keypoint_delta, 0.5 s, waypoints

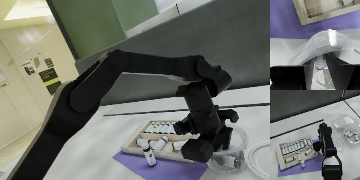R 102 336 364, 5 99 -11, 75 4 66, 21. Camera 359, -10 25 96, 93 37 0

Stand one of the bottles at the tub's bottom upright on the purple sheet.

R479421495513505523510498513
